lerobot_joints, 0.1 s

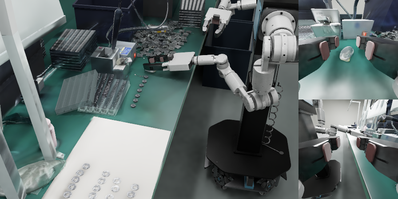R joints 85 -43 86 79 -49 83 -106, 319 -301 132, 18 97 -14, 98 -18 0, 69. L joints -84 -108 155 -82 82 59 -74, 665 -9 44, 96 -13 -24, -14 -99 -4, 71. Torso joints 190. Base. Camera 282 1896 1165, 16 -80 -58, -98 -19 0
{"right_j1.pos": 84.9, "right_j2.pos": -43.4, "right_j3.pos": 86.0, "right_j4.pos": 79.0, "right_j5.pos": -48.7, "right_j6.pos": 83.4, "right_j7.pos": -106.5, "right_grip.pos": 69, "left_j1.pos": -84.5, "left_j2.pos": -107.8, "left_j3.pos": 154.6, "left_j4.pos": -82.3, "left_j5.pos": 82.2, "left_j6.pos": 59.0, "left_j7.pos": -73.6, "left_grip.pos": 69, "t1.pos": 190.2, "forward.pos": 0.0, "left.pos": 0.0, "turn_left.pos": 0.0}

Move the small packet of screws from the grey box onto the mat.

{"right_j1.pos": 84.9, "right_j2.pos": -43.4, "right_j3.pos": 86.0, "right_j4.pos": 79.0, "right_j5.pos": -48.7, "right_j6.pos": 83.4, "right_j7.pos": -106.5, "right_grip.pos": 68, "left_j1.pos": -84.4, "left_j2.pos": -108.1, "left_j3.pos": 154.9, "left_j4.pos": -83.4, "left_j5.pos": 81.6, "left_j6.pos": 59.4, "left_j7.pos": -72.1, "left_grip.pos": 69, "t1.pos": 190.2, "forward.pos": 0.0, "left.pos": 0.0, "turn_left.pos": 0.0}
